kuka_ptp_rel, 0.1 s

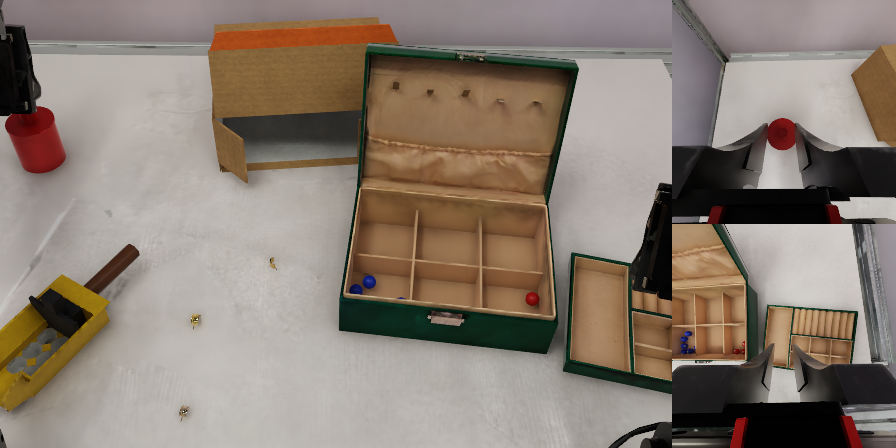R joints -9 37 29 -31 -4 2, 226 -322 121, 78 -3 -63, -10 -99 -8, 28. L joints 12 106 63 18 15 7, 510 396 121, 92 -2 -40, -3 -100 0, 39. Camera -246 -5 699, 67 0 -74, 1 -100 1

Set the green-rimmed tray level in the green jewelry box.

R: PTP_REL {A1 -3.00, A2 0.65, A3 -1.05, A4 1.70, A5 -0.85, A6 -2.36}
R: GRIP(27.8)
L: GRIP(40.3)
